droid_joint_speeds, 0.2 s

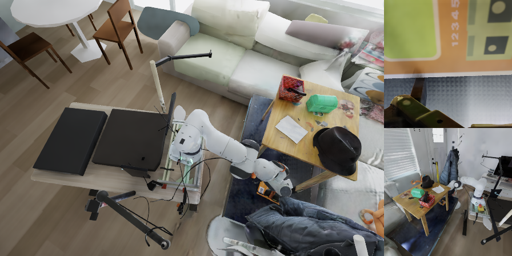R joints -19 93 16 -60 20 152 -106, 667 -32 2, 13 39 -91, -94 35 1, 87. Camera 68 -441 1499, -7 47 -88, 99 15 0

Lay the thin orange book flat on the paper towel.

[0.03, -0.02, -0.06, 0.00, 0.08, -0.02, 0.00, 0.00]
